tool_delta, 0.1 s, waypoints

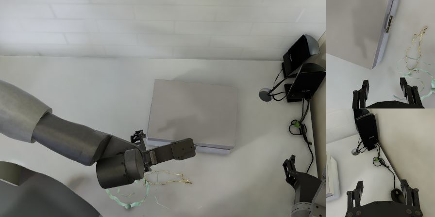R 328 906 165, 32 59 75, 92 0 -39, 72. L -45 988 222, 15 93 33, 21 30 -93, 62. Camera 1119, 0 95 32, 100 0 0

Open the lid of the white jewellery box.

L520500522525498523500
